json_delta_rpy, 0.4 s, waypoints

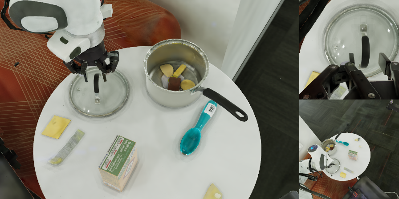R 503 -136 82, 0 1 -100, 79 -61 0, 45. Camera 253 -644 875, 34 39 -86, 75 -66 0

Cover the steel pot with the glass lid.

{"arm": {"position": {"x": -1.5, "y": 1.3, "z": -14.0}, "rotation": {"roll": -0.2, "pitch": 0.2, "yaw": 0.3}}}
